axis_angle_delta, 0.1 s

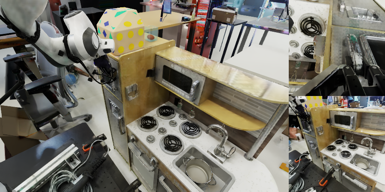R 519 333 334, 37 9 -93, -21 98 1, 22. Camera 228 -339 761, 47 64 -61, 80 -59 0

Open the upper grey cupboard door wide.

position: -6.5 1.1 -0.1; rotation: 0.05 0.91 -0.41 7.8; gripper: 0.0
